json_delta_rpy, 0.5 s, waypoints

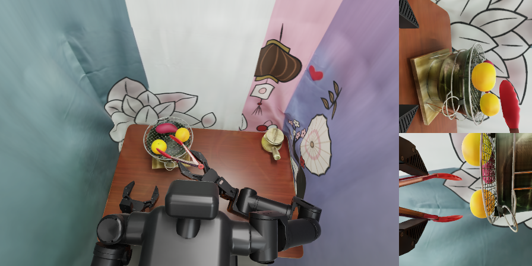R 343 53 273, 55 79 27, -82 57 2, 70. L 262 239 128, 95 -13 -27, -14 -99 -1, 108. Camera -111 -27 1261, 51 2 -86, 7 -100 2

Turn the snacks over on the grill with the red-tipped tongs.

{"right": {"position": {"x": -3.3, "y": 18.4, "z": -11.2}, "rotation": {"roll": -1.4, "pitch": 1.3, "yaw": 0.8}, "grip": 0.63}}
